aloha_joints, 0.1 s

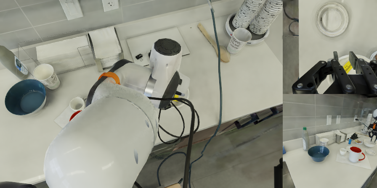R joints 26 4 -63 -133 4 134 44, 404 -300 113, -4 0 -100, 99 13 -4, 26. Camera 134 -143 846, 40 -13 -91, -30 -95 0
[0.461, 0.075, -1.096, -2.328, 0.064, 2.343, 0.773, 0.31]

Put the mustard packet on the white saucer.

[0.310, 0.379, -1.025, -2.119, 0.367, 2.274, 0.897, 0.31]
